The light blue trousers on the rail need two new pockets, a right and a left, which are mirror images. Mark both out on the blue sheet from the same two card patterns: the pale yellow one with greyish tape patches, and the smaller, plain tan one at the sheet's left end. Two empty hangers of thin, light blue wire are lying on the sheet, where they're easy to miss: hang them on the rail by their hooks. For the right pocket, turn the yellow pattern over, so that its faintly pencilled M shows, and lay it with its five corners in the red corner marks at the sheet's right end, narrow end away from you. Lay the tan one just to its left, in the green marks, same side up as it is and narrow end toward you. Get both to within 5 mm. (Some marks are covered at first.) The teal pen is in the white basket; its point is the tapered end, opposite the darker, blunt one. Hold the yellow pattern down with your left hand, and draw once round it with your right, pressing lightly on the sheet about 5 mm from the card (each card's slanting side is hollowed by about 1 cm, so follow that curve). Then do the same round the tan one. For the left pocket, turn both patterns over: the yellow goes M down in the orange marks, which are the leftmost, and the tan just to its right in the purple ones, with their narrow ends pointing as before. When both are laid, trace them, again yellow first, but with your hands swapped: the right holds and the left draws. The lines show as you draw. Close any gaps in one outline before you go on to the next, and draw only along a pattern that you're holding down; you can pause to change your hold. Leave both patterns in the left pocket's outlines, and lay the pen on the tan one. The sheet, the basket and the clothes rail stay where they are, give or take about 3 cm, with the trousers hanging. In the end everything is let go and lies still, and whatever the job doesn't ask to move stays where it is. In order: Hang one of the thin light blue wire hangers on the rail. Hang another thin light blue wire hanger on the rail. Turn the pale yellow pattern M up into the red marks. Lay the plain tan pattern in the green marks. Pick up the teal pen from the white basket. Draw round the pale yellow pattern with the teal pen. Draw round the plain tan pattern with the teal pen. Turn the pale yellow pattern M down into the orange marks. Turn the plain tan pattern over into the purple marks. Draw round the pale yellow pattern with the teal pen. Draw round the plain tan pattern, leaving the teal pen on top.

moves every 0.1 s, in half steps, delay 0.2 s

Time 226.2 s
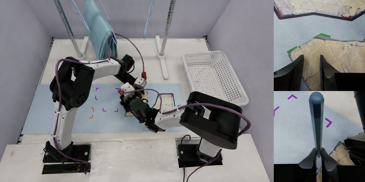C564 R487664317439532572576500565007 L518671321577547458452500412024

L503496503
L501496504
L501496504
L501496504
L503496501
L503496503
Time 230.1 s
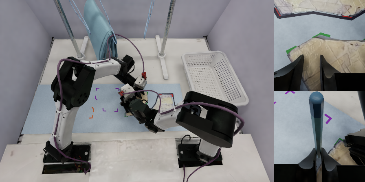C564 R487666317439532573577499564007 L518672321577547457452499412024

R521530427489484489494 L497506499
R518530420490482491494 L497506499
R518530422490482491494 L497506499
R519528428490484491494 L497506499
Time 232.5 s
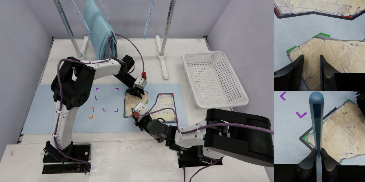C564 R502666294432534565568498573007 L518672321577547457452499412024

R593550496487514477494 L497506499
R594550493487514477494 L497506499
R563538514489514483494 L497506499
R530526533491514488494 L497506499
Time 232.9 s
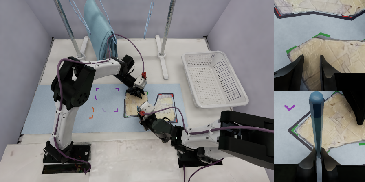C564 R510667295436538567572497569007 L518672321577547457452499412024

R521522548492518490494 L497506499
R517518549493518492494 L497506499
R530520544493520492494 L497506499
R541522540494522491494 L497506499
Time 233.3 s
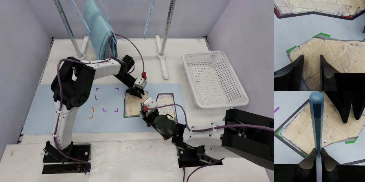C564 R513667299442538571577497564007 L518672321577547457452499412024

R543518539495522493494 L499504498
R541516540496522495494 L499506498
R553522535495522493494 L497506499
R559528530493522494494 L497506499
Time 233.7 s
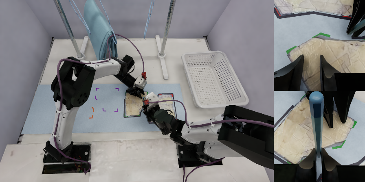C564 R516667306448539576582497557007 L518672321577547457452499412024

R562528527495522493494 L497504499
R562528527495522493494 L497506499
R560526526495522493494 L497506499
R559522524495522493494 L497506499
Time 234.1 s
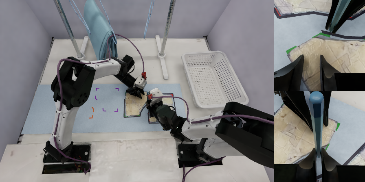C564 R522667313456538582588497548007 L518672321577547457452499412024

R536506514497510497494 L497506499
R514494503496500500494 L497506499
R497486497494494502494 L497506499
R490482496494490502494 L497506499
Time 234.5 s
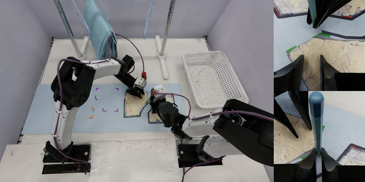C564 R527667317463537585591497541007 L518672321577547457452499412024

R487470494498494505494 L502484506506500498500
R487460494501498508494 L507464512511500496500
R490462496503500507494 L507466512511500496500
R491470499503500507494 L507466512511500496500
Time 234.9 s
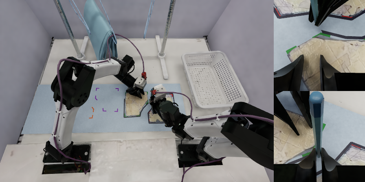C564 R527666316462540583590497543007 L518672321577547457452499412024

R492482501500502506494 L505466513511500496500
R494486502500502506494 L505466513511500496500
R493484505501502508494 L505466513511500496500
R493482503501502508494 L505466513509500496500
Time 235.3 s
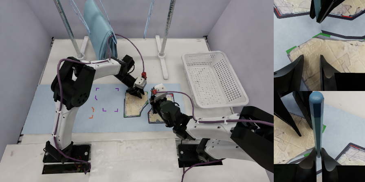C564 R526664316461539583590497543007 L518672321577547457452499412024

R493482503503502507494 L507468512509500494500
R494484502502500506494 L507468508506500493500
R497490503 L508474503503500492500
R499496503 L507482502500500494500
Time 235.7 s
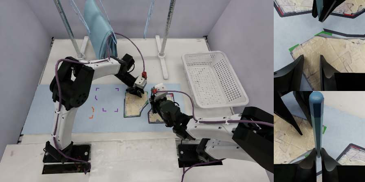C564 R526663316461539584590499543007 L517670322577549459452501412024

L506494500
L505500496
L503502497
L502502495
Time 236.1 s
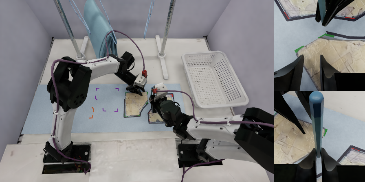C564 R525661316461537584590499543007 L518667323578549460452504412024

L502502495
L502504495
L501506497
L499506498
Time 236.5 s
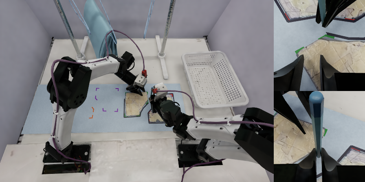C564 R525661316461537584590499543007 L518667323578548460452504412024

L499508498
L499508498
L499508498
L499508498
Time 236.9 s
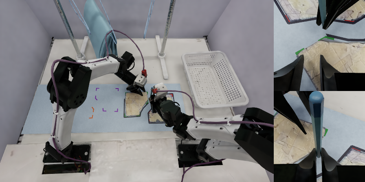C564 R525661316460537584590500543007 L519666323578547459452504412024

L499508498
L497508499
L498506501
hold
hold
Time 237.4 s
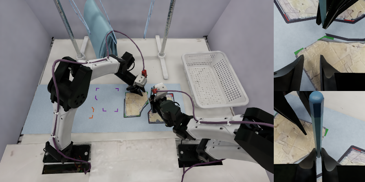C564 R525661316460538584590500543007 L519667322578547459452503412024

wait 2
R476486488504490499494 L498494507502496506500
R453472478506478498494 L494488513504492511500
R436460474507470497494 L492484518506488515500
R425450463511464496494 L487486533509480522500
R427452456512462491494 L483486543513474527500
